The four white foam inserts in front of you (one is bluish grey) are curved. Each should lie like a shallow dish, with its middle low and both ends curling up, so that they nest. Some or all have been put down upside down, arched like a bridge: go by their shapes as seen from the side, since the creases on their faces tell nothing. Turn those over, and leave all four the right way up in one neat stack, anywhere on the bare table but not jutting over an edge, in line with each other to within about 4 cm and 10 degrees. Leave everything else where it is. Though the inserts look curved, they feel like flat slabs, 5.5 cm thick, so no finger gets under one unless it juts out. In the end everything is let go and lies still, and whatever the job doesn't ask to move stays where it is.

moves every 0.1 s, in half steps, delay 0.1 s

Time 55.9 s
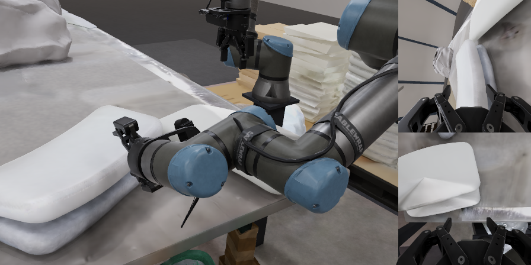C526 R530593546500600500444500583088 L465604430453537580540590482088

L517510511517494461500
L528512519525490442500
L538512526529488425500
L548516533532486415500
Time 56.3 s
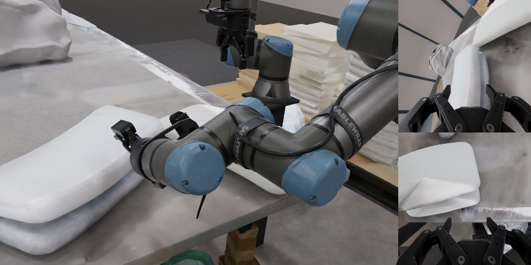C526 R530593546500600500443500582088 L469606432459540582563578493088

L556506536532486408500
L563502538533488406500
L566496538529488408500
L563490536523490417500
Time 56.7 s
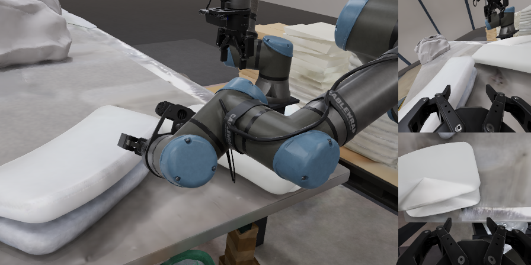C526 R530593546500600500443500582088 L479606438476541588595530512088

L556486531518492428500
L544484525512494443500
L528492516509496462500
L512498508504498483500
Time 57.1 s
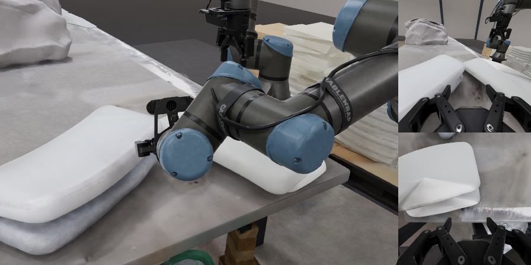C526 R530593546500600500443500582088 L489603444489539591597486518088

hold
L499504502
hold
hold
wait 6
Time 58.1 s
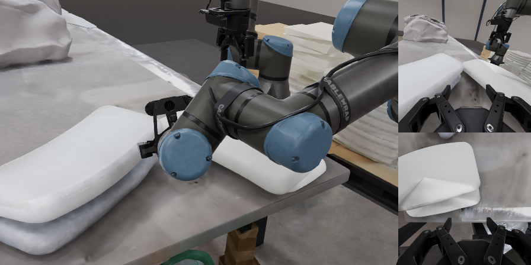C526 R530593546500600500443500582088 L490603444490538592597482518088

L506504502501500496500
L517516507504500481500
L533530515508498460500
L547542523511496437500
L561546527511496423500
L572548530512498411500
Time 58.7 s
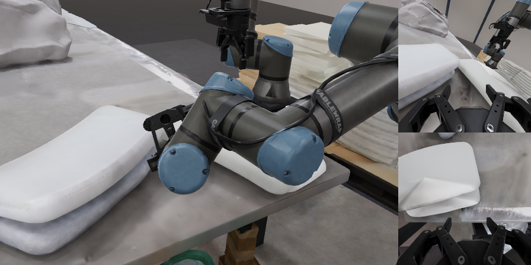C526 R530593546500600500443500582088 L496609447499535594587455518088

L578544531511500406500
L581538531509502405500
L578530527507504408500
L572522522506506417500
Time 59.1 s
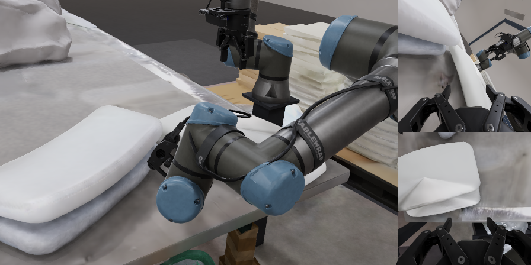C526 R530593546500600500443500582088 L510617453517524596547413513088

L560514519504506427500
L544506513501506445500
L527502506500504464500
L513502502500502486500
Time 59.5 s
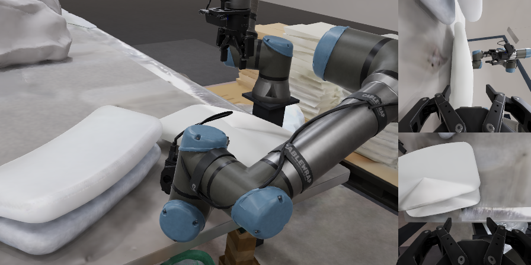C526 R530593546500600500443500582088 L520620456528512595507401510088

hold
hold
L500496500
L500494500
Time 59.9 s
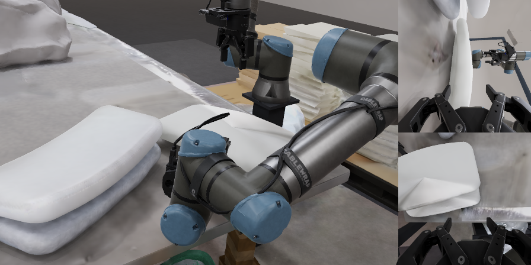C526 R530593546500600500443500582088 L521620457528510595503401510088

L500496500
hold
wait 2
L505500511
L509500523
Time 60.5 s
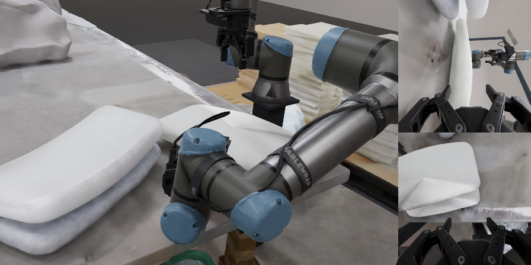C526 R530593546500600500443500582088 L521620457528511595503401510088

L510500531
L509500530
L509500530
L510500531501502498500
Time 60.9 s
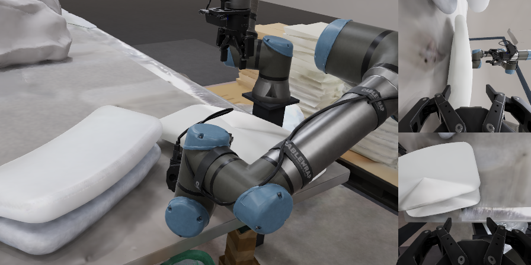C526 R530593546500600500443500582088 L523620462529511595503401510088

L510500531
L510500531
L510500531
L510500531
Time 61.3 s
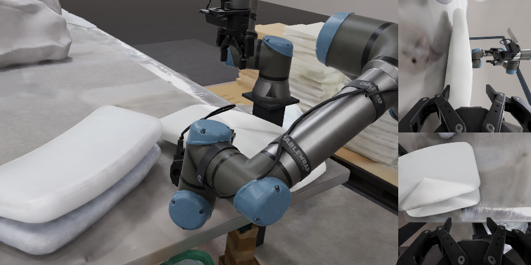C526 R530593546500600500443500582088 L525620467530510595503400510088

L510500531
L510500531
L506500519500500500460
L502500508500500500460
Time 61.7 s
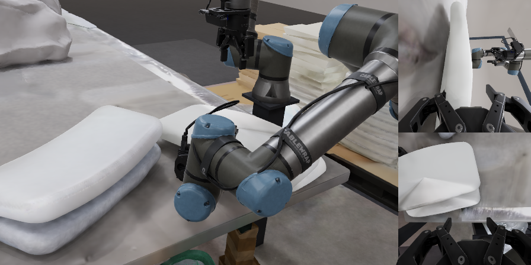C526 R530593546500600500443500582088 L527620473530510595503400510087

L498500499500500500460
L498500499500500500460
L498500499500500500460
L500502500500500500460
